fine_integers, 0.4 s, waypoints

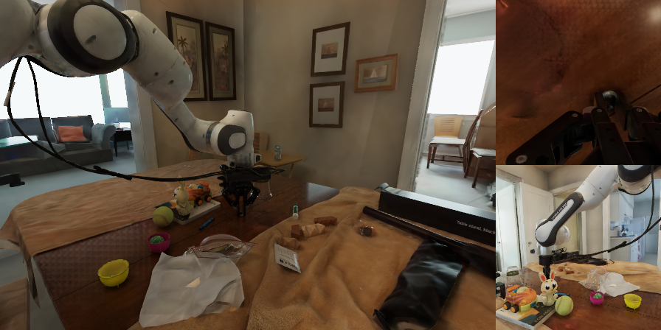R 706 139 13, 1 1 -100, -88 48 0, 18. Camera 213 -468 385, 63 73 -25, 76 -65 0
70563,13928,1307,-15962,26942,64,1760

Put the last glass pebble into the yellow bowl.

65068,12922,5574,-15988,26995,61,0
